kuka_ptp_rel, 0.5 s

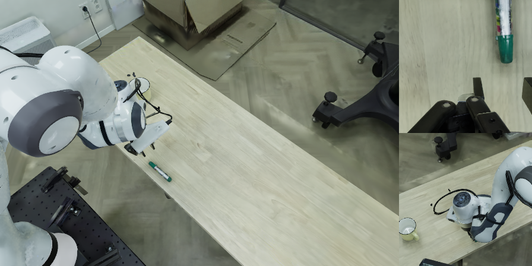R joints -11 26 17 -139 -49 158 -33, 447 72 75, 1 -15 -99, -100 9 -2, 42. Camera 196 -411 1038, 39 34 -86, 65 -76 0

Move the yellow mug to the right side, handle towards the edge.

PTP_REL {A1 3.55, A2 -1.95, A3 5.42, A4 6.71, A5 11.62, A6 -7.24, A7 8.95}
GRIP(41.9)
